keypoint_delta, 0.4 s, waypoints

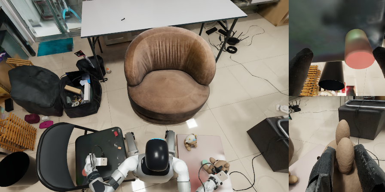R 497 1067 154, 78 22 59, 59 8 -80, 20. L -352 1089 191, -22 97 3, 10 6 -99, 74. Camera 1637, -1 82 57, 100 1 0

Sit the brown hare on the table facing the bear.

R499534493530506460503499490 L487511486493492479472500485
